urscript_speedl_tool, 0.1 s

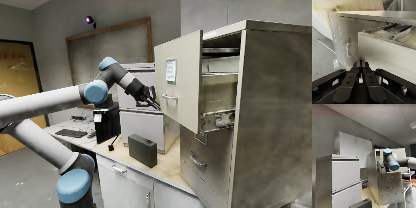R -6 176 714, 73 68 1, 66 -71 26, 1. Camera 650, -1 23 97, 100 4 0

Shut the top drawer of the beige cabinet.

speedl(in_tool([0.010, 0.043, 0.042, 0.00, 0.00, 0.00]), a=5)
rq_move(255)
